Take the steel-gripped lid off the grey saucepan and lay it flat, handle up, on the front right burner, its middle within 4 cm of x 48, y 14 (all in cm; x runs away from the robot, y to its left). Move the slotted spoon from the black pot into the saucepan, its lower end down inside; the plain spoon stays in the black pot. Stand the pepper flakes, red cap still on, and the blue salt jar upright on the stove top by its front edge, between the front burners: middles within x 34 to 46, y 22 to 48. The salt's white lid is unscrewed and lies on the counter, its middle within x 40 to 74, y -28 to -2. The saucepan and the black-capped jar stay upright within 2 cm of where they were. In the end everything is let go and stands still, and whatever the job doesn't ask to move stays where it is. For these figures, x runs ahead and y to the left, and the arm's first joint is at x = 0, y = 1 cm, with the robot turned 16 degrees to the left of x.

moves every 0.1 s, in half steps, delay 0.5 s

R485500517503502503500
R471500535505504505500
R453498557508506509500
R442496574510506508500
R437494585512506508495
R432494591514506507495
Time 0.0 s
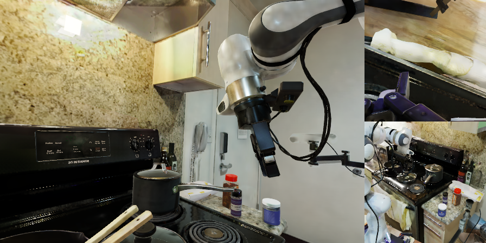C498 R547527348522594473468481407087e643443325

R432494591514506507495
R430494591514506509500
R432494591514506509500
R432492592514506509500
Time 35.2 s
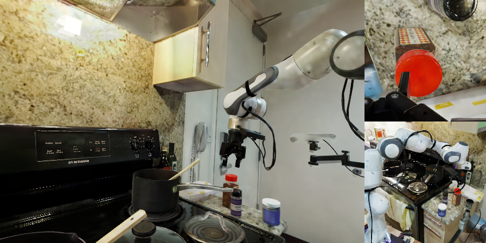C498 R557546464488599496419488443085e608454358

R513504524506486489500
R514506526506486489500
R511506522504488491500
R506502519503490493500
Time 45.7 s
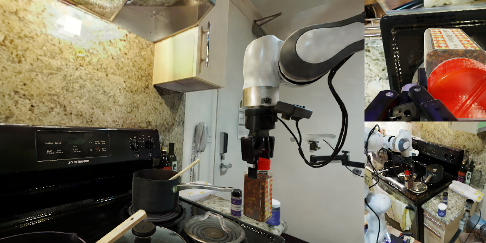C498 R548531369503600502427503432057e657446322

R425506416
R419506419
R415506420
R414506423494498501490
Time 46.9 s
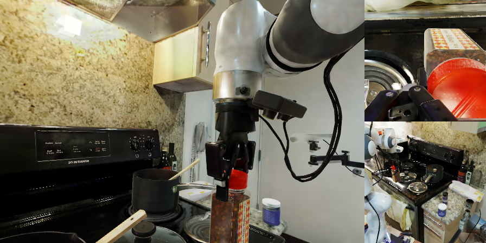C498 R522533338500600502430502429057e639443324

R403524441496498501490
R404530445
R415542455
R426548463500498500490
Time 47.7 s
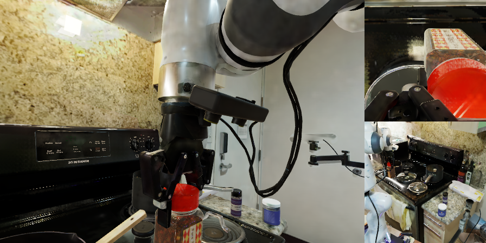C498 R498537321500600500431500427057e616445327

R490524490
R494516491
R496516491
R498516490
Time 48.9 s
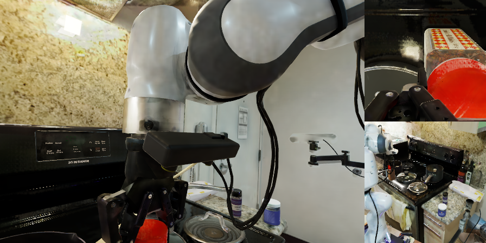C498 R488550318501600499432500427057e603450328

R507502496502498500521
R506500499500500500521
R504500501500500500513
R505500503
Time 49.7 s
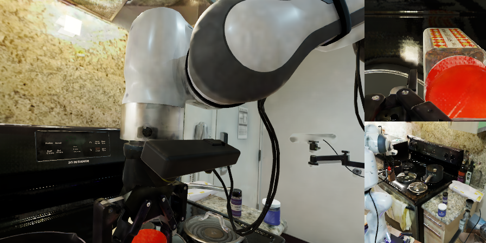C498 R488552317501600500432500426075e602450328

hold
hold
hold
hold
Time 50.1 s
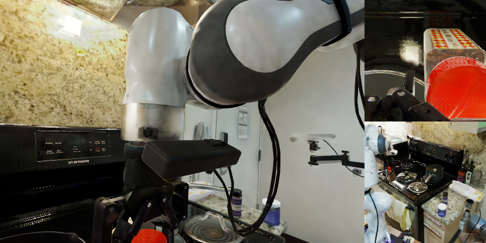C498 R489552317501600500432500426078e603450328

hold
hold
hold
hold
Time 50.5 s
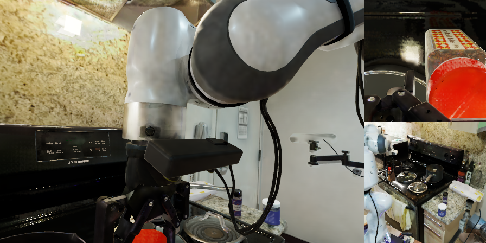C498 R489551317501600500432501427078e604449328

R500476498
R500452498
R510422510500506500500
R523400522500512498500
R541410538500518498500
R553428548497522497500
R565458553495522497500
R573482556495522497500
R580500556495522497500
R581506554495524497500
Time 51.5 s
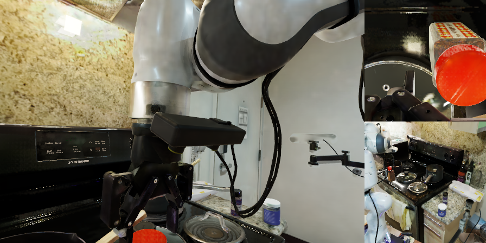C498 R491541321499600502430501429078e609448327

R579510552496524499500
R577510553496524501500
R575512551496524501500
R573514552495522503500
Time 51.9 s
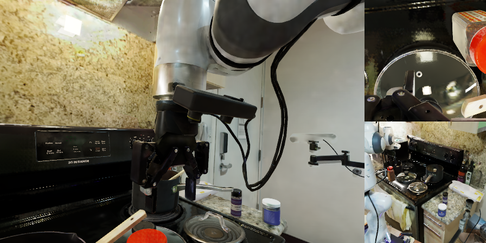C498 R498535329499600502424501435078e616445327

R570516550495522503500
R568516551495522503500
R568516551497522503500
R568514551497524505500
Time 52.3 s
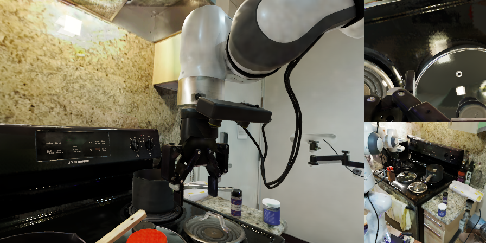C498 R510537341502600502417503445078e626444327

R566514551497524505500
R566512551497524505500
R567512553497522505500
R567512553499522504500
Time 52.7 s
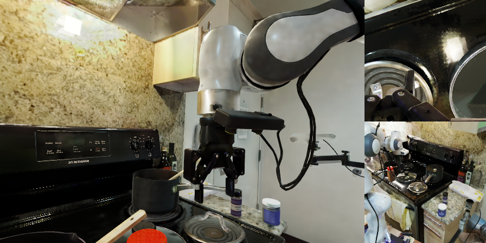C498 R519540349502600501412503452078e632443326

R565512555498522502504
R566512557500522502500
R564510560500522502500
R565512564503522503500
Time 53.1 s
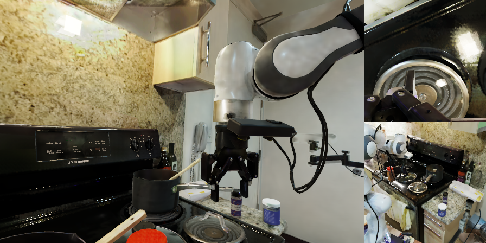C498 R531543360502600500407502463078e640443325

R565512566503520503500
R566512568502520502500
R566510568502520502500
R564510568504520501500
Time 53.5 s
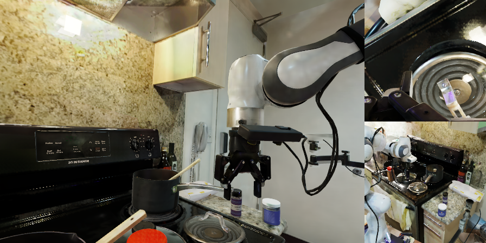C498 R540545367502600499404501472082e645444324

R562512570504518501500
R562512570504518501500
R561512573502518502500
R559512575502518502500
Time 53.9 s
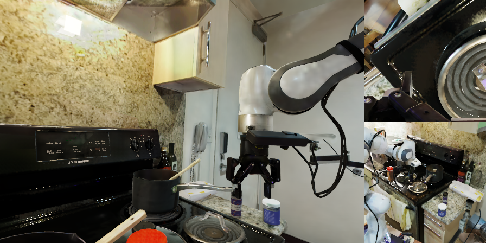C498 R551548378501600498401501484082e649445322

R558514578502518502500
R558514578502518500500
R554516580502516500500
R553518583502516498500
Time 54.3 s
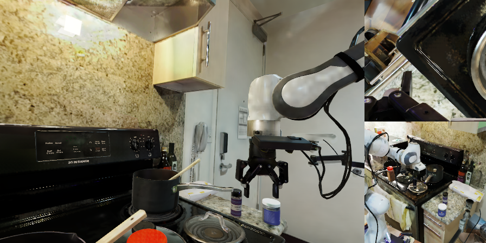C498 R559551386501600499400501494082e651445321

R550522587502516498500
R548524590502518498500
R545526595502518498500
R544524597501518496500
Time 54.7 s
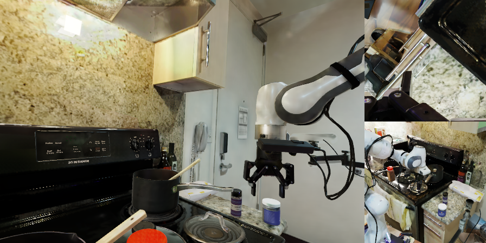C498 R568553396500600499400500505082e651445321

R542522601501516496500
R541522604501516494505
R540524608501516494505
R537524605501516494500
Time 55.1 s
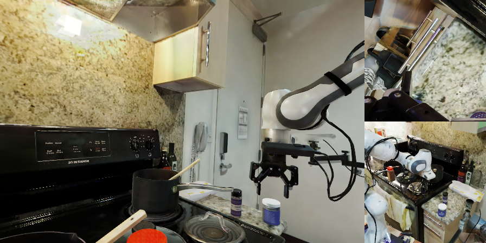C498 R577556406498600499401498515082e650445322

R525518585501512494500
R521516577501510496500
R515512568501510496500
R514512565500508498500
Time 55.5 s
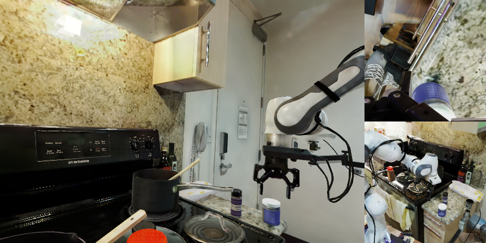C498 R584560417498600499403498524085e645444327

R513510561500508498500
R504506548
R502506545498504500500
R498504539498504500500
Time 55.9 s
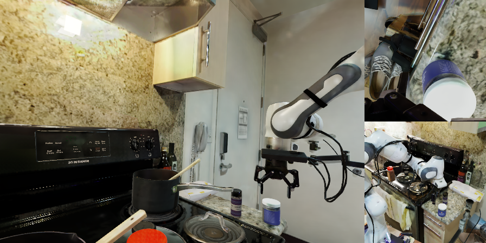C498 R589563428500600500405500532087e640443333

R500504539
R501504541498504500500
R501506541
R501506541500504500500
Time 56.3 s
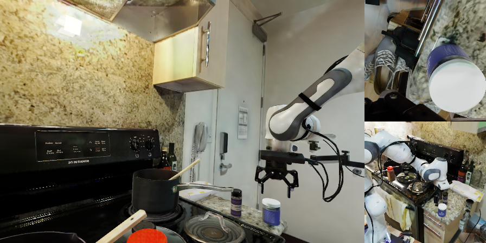C498 R592565432500600500406500535087e638444336

R499504535
R496502529
R493500524
R493500522
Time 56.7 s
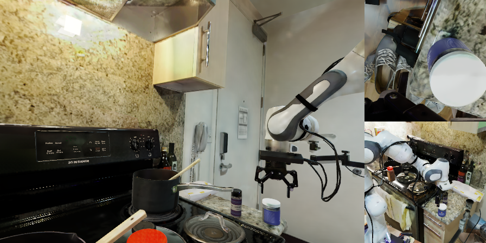C498 R593565434500600500407500537087e636444338

R493500522
R493500522
R494500520
R497502515
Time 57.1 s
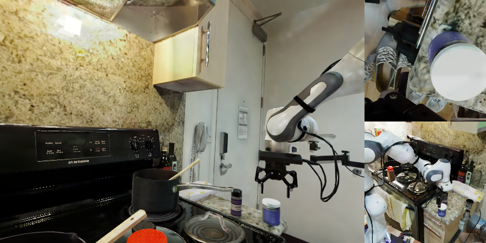C498 R594566436501600500408500538087e635444339

R499502506
hold
hold
R501496496
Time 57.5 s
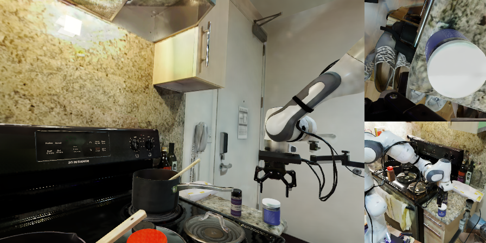C498 R593566438500600500408500539087e634444340

R501496496
R501496496
R501496494
R501496494
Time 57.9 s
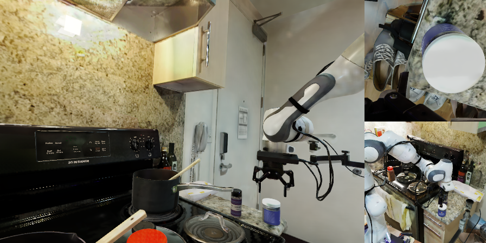C498 R593566440501600500408500538087e632444342

R501496494
R501496494
R501496496
R499496496
R499498496
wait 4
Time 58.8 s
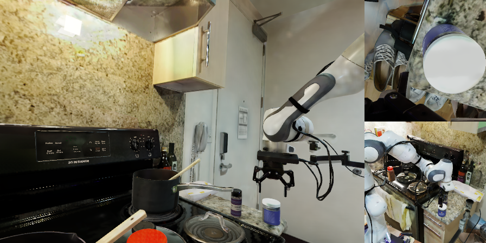C498 R593566440501600500408501538087e632444342

R499514496
R497524495
R495532495
R494534499
R491528504
R491528508
R490528510
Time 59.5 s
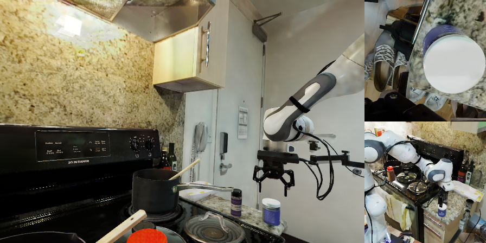C498 R593566439501600499408501538087e633444341

R490532512
R490534512
R490530512
R492524512
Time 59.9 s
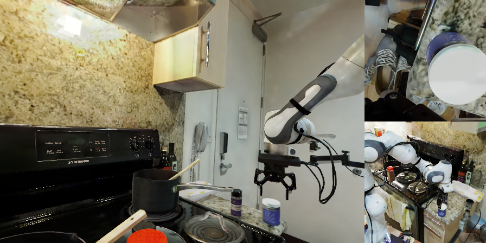C498 R593569437500600498408501539087e632444342

R492518512
R490516512
R490514510
R490514510
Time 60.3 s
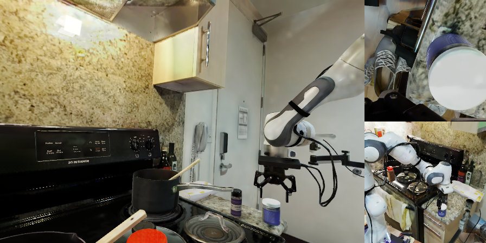C498 R593571437500600498408501539087e632445343

R491512508
R495510505
R497506505
hold
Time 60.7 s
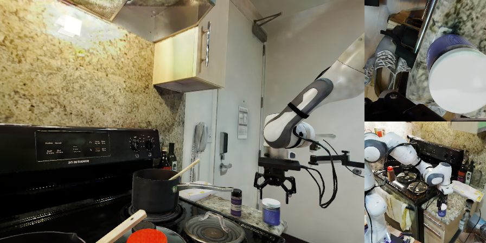C498 R593572437500600499408501539087e631445343

hold
R500494502
R500494502
R500494502
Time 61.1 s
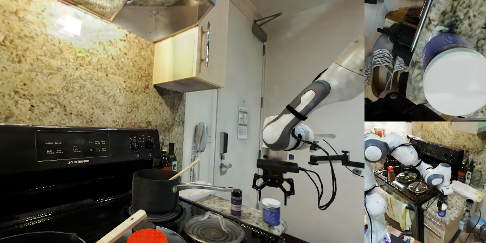C498 R592574438500600500408500538087e629445345

R500494502
R500496500
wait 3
R502498498498500500460
R502498498498500500460
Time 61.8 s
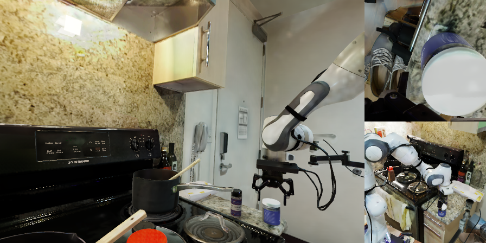C498 R592574439500600500408500538087e629445345

R502498498498500500460
R502498498498500500460
R503500497498500500460
R503500497500500500460
R503500497500500500460
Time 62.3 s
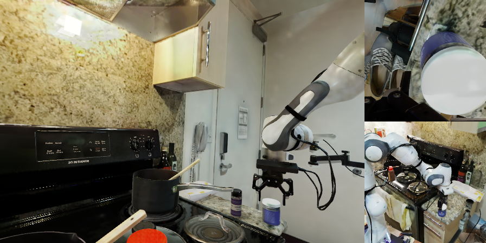C498 R592574439500600500408500538078e629445345

R503500497
R504500499
R504500499
R502500498
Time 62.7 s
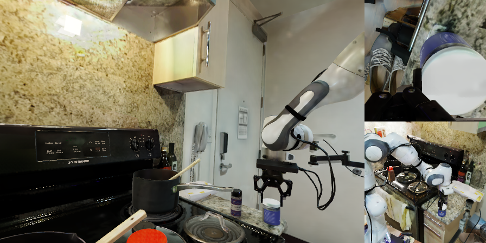C498 R592574439500600500408500538065e629445345

R502502498500488500490
R502506498500476500490
R502506500500442500490
R502506500500412500490
R500506498500390500490
R500506498500380500490
R498506498500376500490
R498506498500374500490
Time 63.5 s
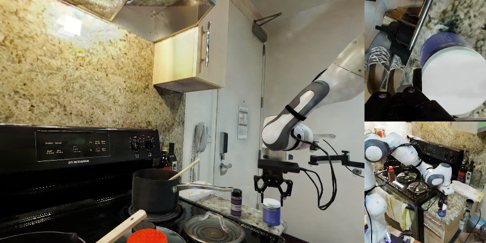C498 R592574439500600500405500531065e629445345

R496506499500374500490
R496506499500372500490
R496506499500372500490
R496506499500372500490
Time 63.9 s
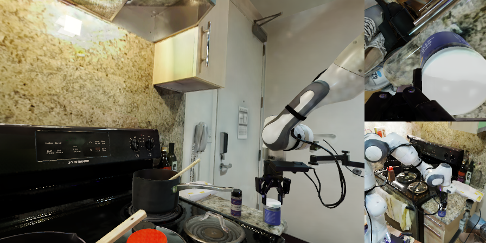C498 R593574439500600500402500478065e629445345

R496506499500410500490
R494506499500448500490
R493484497500476498490
R493464497500490498490
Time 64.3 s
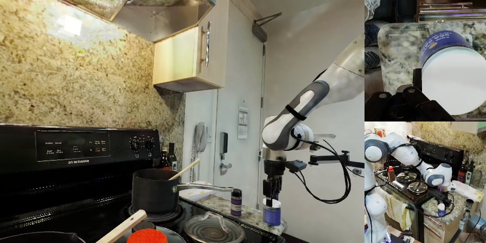C498 R593574439500600500436500423065e629445345

R494446499
R495432503
R497446505
R499464506
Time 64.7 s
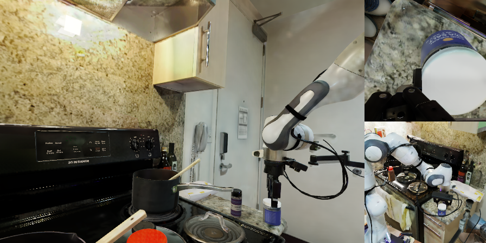C498 R593574439500600500476500403065e630445344

R499484506505498497490
R502496508505500495490
R499500506
R497502505
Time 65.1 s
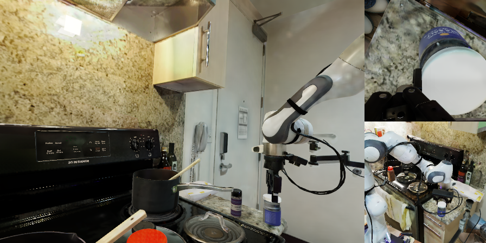C498 R592566438499600498477498403065e632444342

R497502505
R497502505
R499502504
R499502506
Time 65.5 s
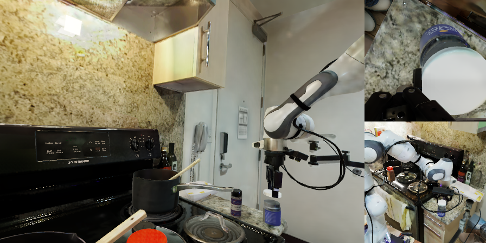C498 R593564438500600499478499402065e634444341

R499502506
R501502504
hold
hold
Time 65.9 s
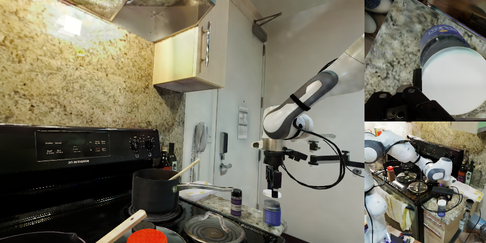C498 R592564438501600500478500402065e634444341

hold
hold
R488500521500504500490
R478496542500508500490
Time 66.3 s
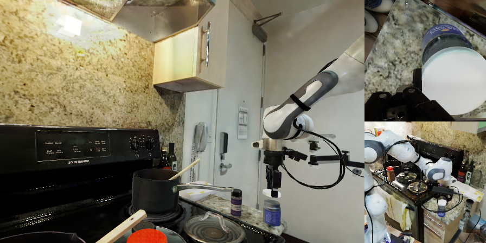C498 R592564439501600500478500403065e634444341

R467494564498512500490
R456496581498516500490
R452510588496518501490
R452522588494520501490
R458546579492520500490
R466564569492520500490
R476582550492520500490
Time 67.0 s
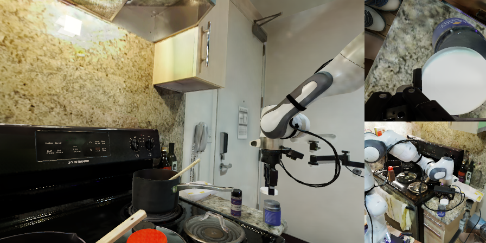C498 R591563444501600502475502403065e631445343

R486590538494520501490
R491570526497516503490
R496562517497514505490
R496552511497514505490
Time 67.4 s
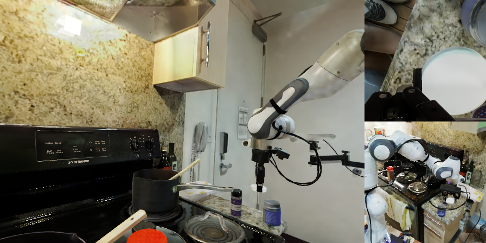C498 R585566456501600503466503406065e621448352

R495548507497512507490
R495540503497510507490
R492536502497508507490
R492532500497506507490
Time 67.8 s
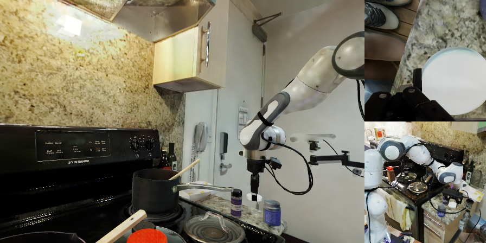C498 R584578460503600501460502409065e613453360

R490530500497504507490
R492526500497504507490
R491524498497504507490
R491524498497502507490
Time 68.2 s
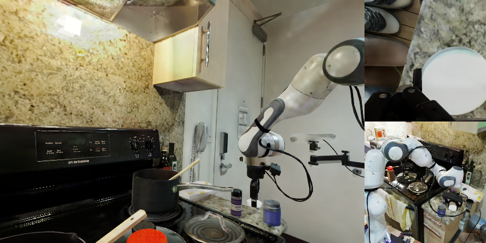C498 R585584461503600501456502410065e610456363

R491524498497502507490
R491522498497502507490
R491516498497502507490
R491512498497502507490
